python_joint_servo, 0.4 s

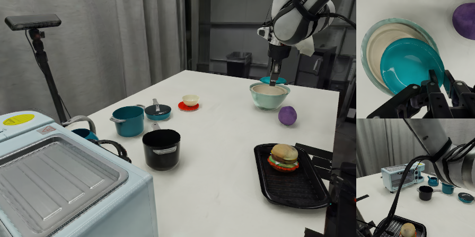R joints -44 17 3 -121 -19 151 -39, 465 -433 147, 7 -27 -96, -22 93 -28, 15. Camera 294 501 445, 49 -74 -45, -84 -54 -3
arm.servo_j([-0.771, 0.301, 0.051, -2.111, -0.335, 2.632, -0.675])
arm.gripper.move(0.015)

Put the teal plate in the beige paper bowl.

arm.servo_j([-0.807, 0.380, 0.069, -1.974, -0.275, 2.560, -0.769])
arm.gripper.move(0.000)
